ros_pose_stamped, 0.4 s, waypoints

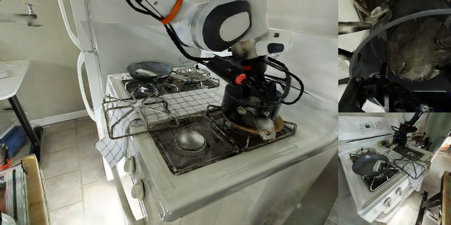R 729 -151 91, 36 -16 -92, 37 93 -1, 86. Camera 224 -375 348, 52 67 -53, 81 -59 4
pose: {position: {x: 0.7292, y: -0.1507, z: 0.0914}, orientation: {x: 0.185, y: 0.962, z: -0.044, w: 0.197}}
gripper: {position: 0.0856}

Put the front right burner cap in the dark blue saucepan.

pose: {position: {x: 0.7336, y: -0.1501, z: 0.0839}, orientation: {x: 0.185, y: 0.959, z: -0.042, w: 0.210}}
gripper: {position: 0.0458}
